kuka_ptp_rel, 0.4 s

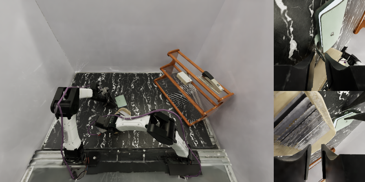R joints 73 124 90 -38 33 -49, 240 88 63, 59 10 -80, 70 42 57, 21. L joints -4 122 70 -22 49 -24, 370 144 22, 15 -76 -63, 15 -61 78, 19. Camera -110 -20 812, 62 -2 -79, -1 -100 1

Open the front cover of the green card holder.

L: PTP_REL {A1 3.31, A2 -0.41, A3 0.45, A4 -0.06, A5 -0.32, A6 0.21}
L: GRIP(17.7)
